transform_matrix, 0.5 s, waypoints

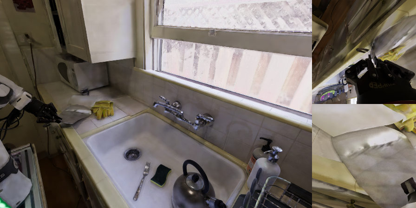R 342 -217 79, -13 -58 -80, 76 -58 29, 9. Camera -533 -173 559, 67 -58 -47, -64 -76 2
matrix: 0.640 0.757 -0.134 0.342 0.570 -0.584 -0.578 -0.217 -0.516 0.293 -0.805 0.079; gripper: 0.009

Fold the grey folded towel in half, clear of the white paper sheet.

matrix: 0.280 0.924 -0.260 0.278 0.819 -0.371 -0.438 -0.240 -0.501 -0.090 -0.861 0.104; gripper: 0.000
